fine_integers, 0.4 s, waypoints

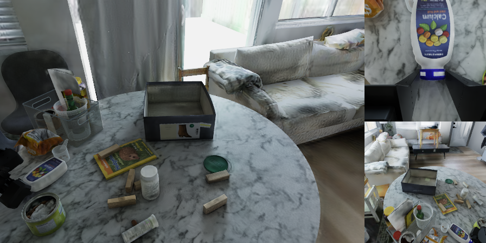R 236 112 23, 48 5 -87, 9 -100 0, 35. Camera 136 -510 565, 69 46 -56, 57 -82 2
23569,11169,2301,-30135,-1408,-7785,3483

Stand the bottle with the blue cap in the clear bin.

23588,11162,6149,-29704,-321,-7768,0
